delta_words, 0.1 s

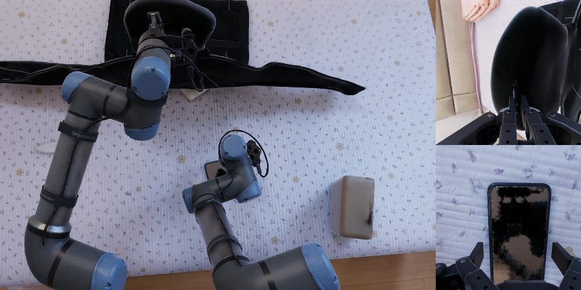R 65 1477 309, 0 100 1, 25 1 -97, 87. L -137 977 572, -5 64 76, 5 76 -64, 10. Camera 1497, 2 97 26, 100 -2 0

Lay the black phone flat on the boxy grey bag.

R right 1 down 3 tipaway 0 L right 0 tipaway 0 close 9
